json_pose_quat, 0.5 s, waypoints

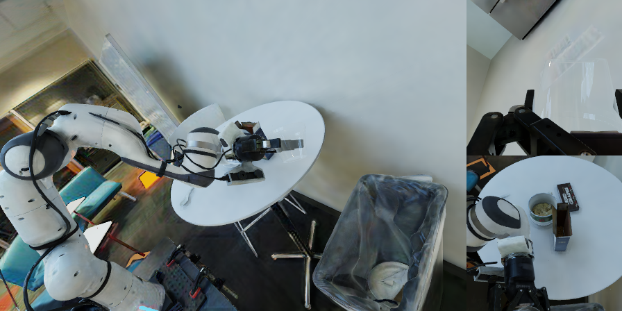R 551 -434 200, 10 -99 13, 73 -1 -68, 81. Camera 239 -762 519, 39 77 -50, 60 -63 -50
{"arm": {"position": [0.551, -0.434, 0.200], "rotation": [0.329, 0.229, 0.620, -0.674], "gripper": 0.081}}

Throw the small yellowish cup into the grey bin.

{"arm": {"position": [0.567, -0.482, 0.182], "rotation": [0.322, 0.279, 0.674, -0.603], "gripper": 0.082}}
